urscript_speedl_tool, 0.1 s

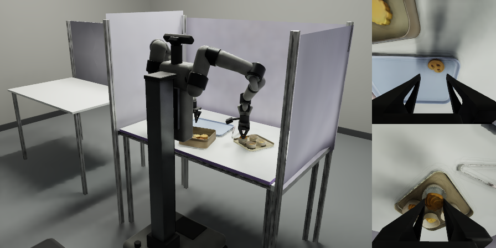R 344 774 1911, 0 100 -2, 18 2 98, 38. L 42 756 2140, 0 100 -1, -85 0 52, 57. Base. Camera 819, 0 34 94, 100 0 0

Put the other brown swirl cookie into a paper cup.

speedl(in_tool([0.005, -0.003, 0.016, 0.00, 0.02, -0.02]), a=5) # right
rq_move(152) # right
speedl(in_tool([-0.001, 0.002, 0.007, 0.00, 0.00, 0.00]), a=5) # left
rq_move(89) # left
set_base([0.000, 0.000, 0.00])
